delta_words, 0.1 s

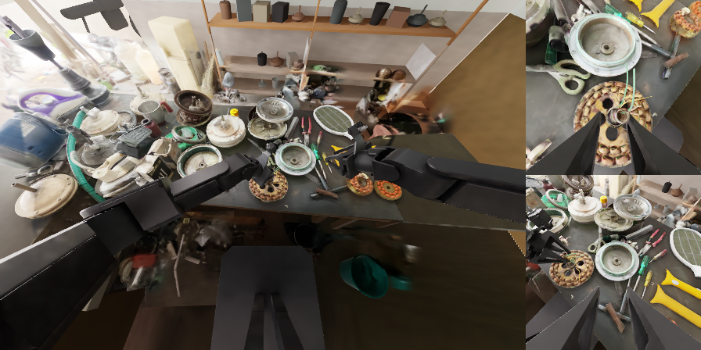R 227 385 291, -44 65 62, 81 0 58, 40. L 21 502 298, 51 80 32, 65 -12 -75, 35. Base. Camera 600, 0 86 50, 100 0 0

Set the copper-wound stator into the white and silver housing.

R right 0 tipaway 0 open 1 L right 2 near 1 cw 1 close 35 B500500500
